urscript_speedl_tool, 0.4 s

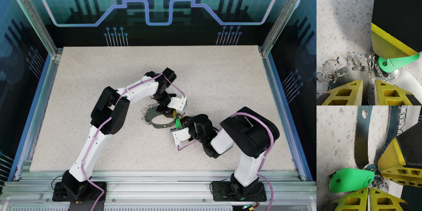R 102 935 466, -46 53 71, -26 -85 46, 3. L 66 935 499, 46 86 -21, -40 -1 -92, 15. Camera 953, -1 86 50, 100 1 0

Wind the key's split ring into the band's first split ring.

speedl(in_tool([0.000, 0.000, 0.000, 0.00, 0.00, 0.00]), a=5) # right
rq_move(255) # right
speedl(in_tool([0.007, -0.003, 0.001, 0.00, 0.01, 0.02]), a=5) # left
rq_move(216) # left
